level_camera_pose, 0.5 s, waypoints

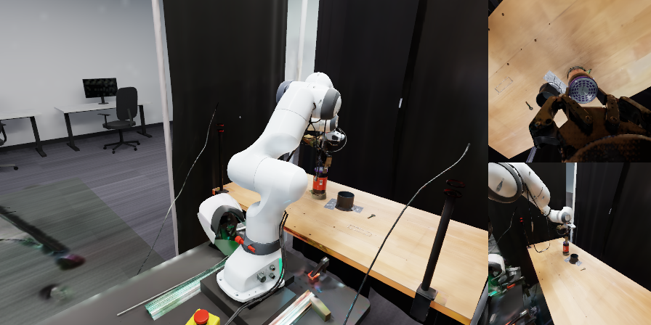R 405 542 1404, -1 100 -2, -14 2 99, 66. Camera 696, 0 34 94, 100 0 0
R601635601499600498486502599066

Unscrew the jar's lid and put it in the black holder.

R601637601498600498486502599026
